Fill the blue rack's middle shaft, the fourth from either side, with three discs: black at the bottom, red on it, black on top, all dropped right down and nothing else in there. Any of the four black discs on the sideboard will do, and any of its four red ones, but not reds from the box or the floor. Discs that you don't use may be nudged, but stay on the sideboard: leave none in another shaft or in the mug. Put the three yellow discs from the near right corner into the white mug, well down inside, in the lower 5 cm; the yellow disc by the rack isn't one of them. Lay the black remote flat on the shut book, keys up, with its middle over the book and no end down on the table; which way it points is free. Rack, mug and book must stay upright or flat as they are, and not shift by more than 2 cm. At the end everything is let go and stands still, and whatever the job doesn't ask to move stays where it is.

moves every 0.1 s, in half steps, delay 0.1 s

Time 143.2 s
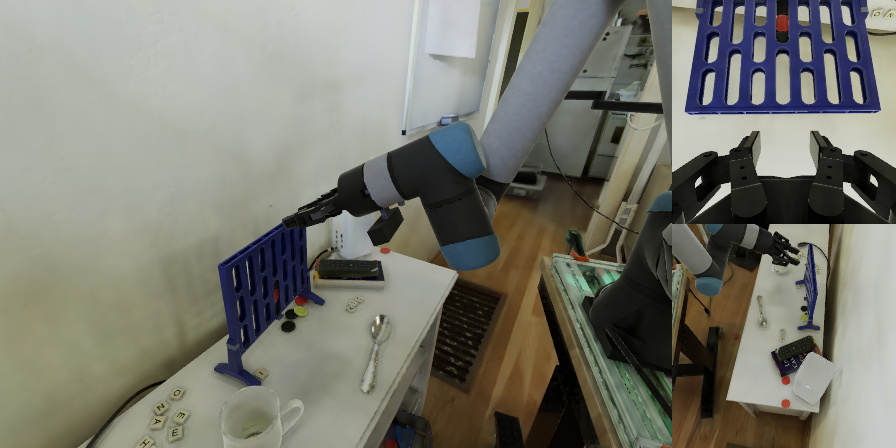C525 R483563381424555534459500409045

R558470477474500439500
R557468474474500439500
R557466474473500441500
R544472479480500455500
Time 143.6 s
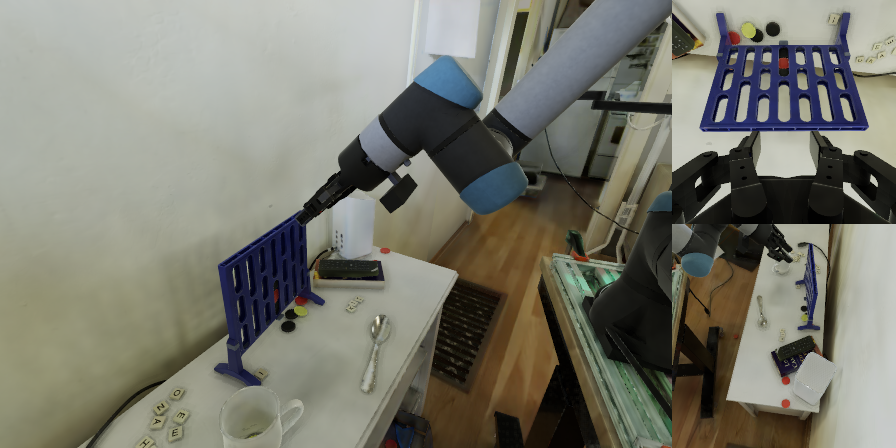C525 R489560378439574528459500409045

R532478486487500470500
R519484491492500483500
R510488496497500492500
R504492500
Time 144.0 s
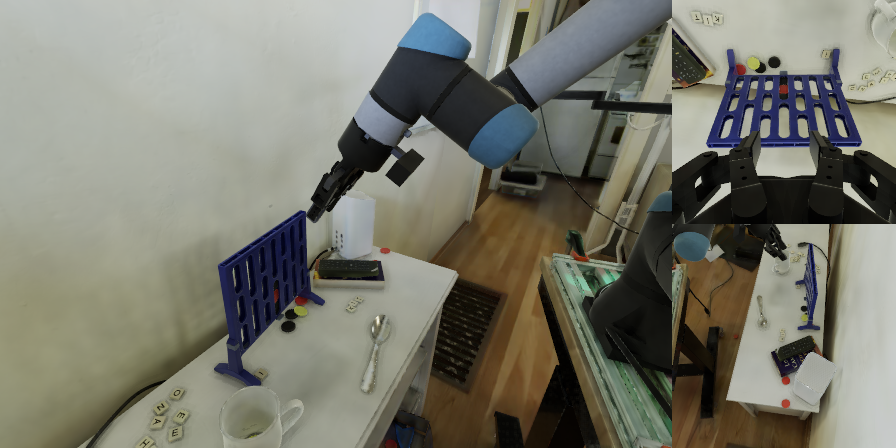C525 R494558376451585522459500409045

R502492501
R500494500
R500496500
hold
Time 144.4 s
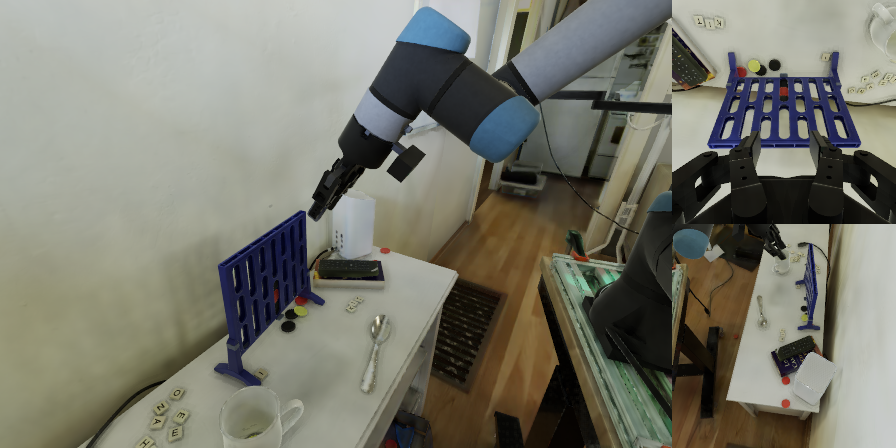C525 R494557376452585522459500409045

hold
hold
hold
hold
hold
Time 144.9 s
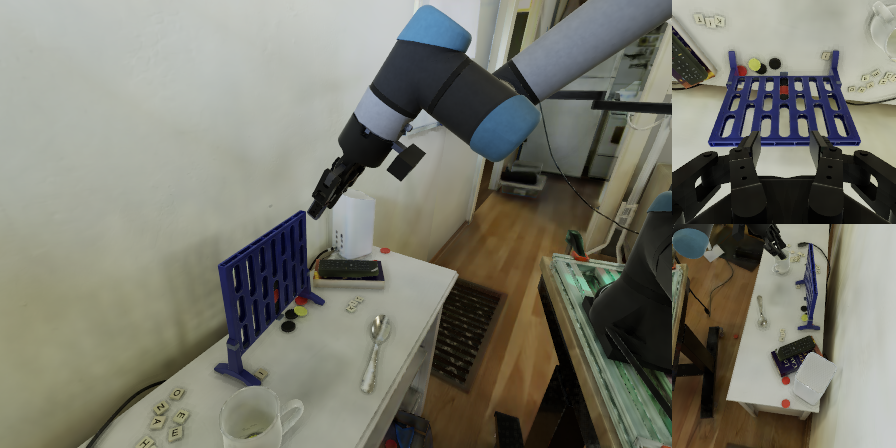C525 R494557376452585522459500409045

hold
hold
hold
hold
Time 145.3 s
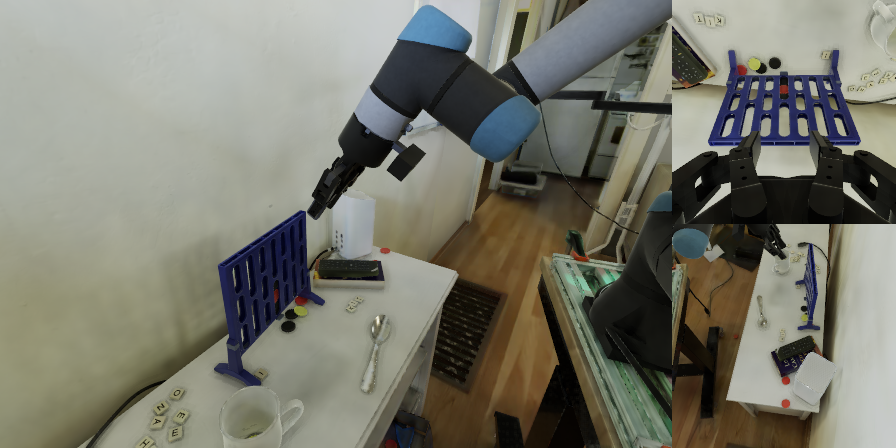C525 R494557376451585522459500409045

hold
hold
hold
hold
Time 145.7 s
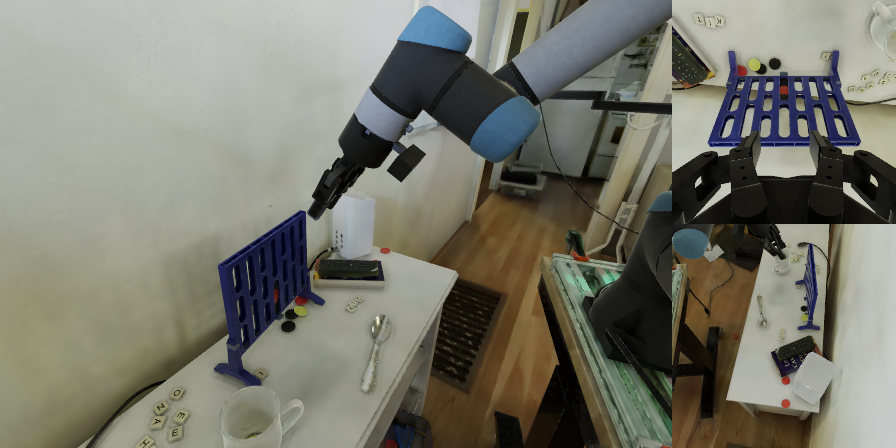C525 R494557376452585522459500409045

hold
hold
hold
hold
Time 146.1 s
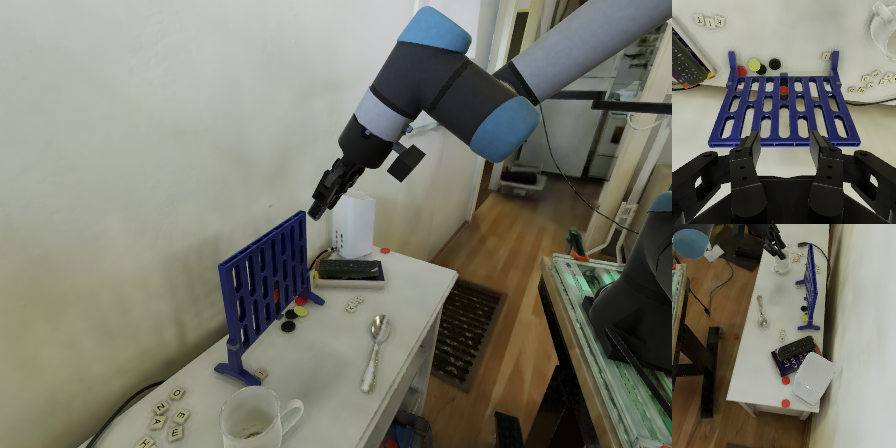C525 R494557376452585522459500409045

done
